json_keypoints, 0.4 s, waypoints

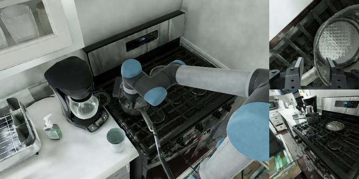R 442 166 183, 12 -11 -99, 73 -67 17, 34. Camera -59 516 991, 53 -38 -75, -58 -81 0
{"arm": {"points": [426.7, 179.2, 301.5, 421.9, 183.7, 178.6, 461.4, 147.5, 187.8]}}

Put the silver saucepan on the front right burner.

{"arm": {"points": [437.6, 173.0, 227.8, 432.4, 177.0, 104.9, 470.8, 140.0, 114.0]}}
